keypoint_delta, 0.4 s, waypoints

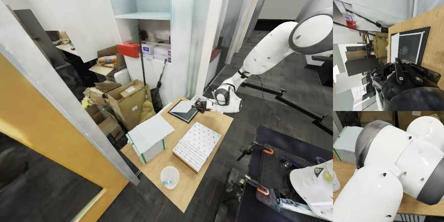R 184 635 687, -66 50 57, 39 87 -31, 4. Camera 753, -4 70 71, 100 5 0

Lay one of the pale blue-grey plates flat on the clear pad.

R502514498486468510513530487
